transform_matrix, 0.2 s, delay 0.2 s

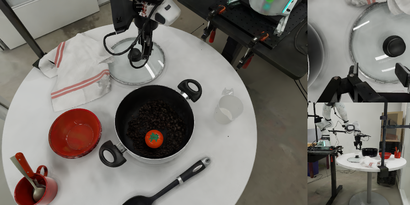R 517 -164 131, 12 -8 -99, -55 -83 0, 68. Camera 819 209 663, -31 -33 -89, -73 69 0
matrix: 0.825 -0.552 0.119 0.517 -0.546 -0.834 -0.079 -0.164 0.143 0.001 -0.990 0.131; gripper: 0.068

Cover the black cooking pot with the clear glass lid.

matrix: 0.810 -0.585 0.036 0.510 -0.585 -0.811 -0.024 -0.205 0.044 -0.001 -0.999 0.115
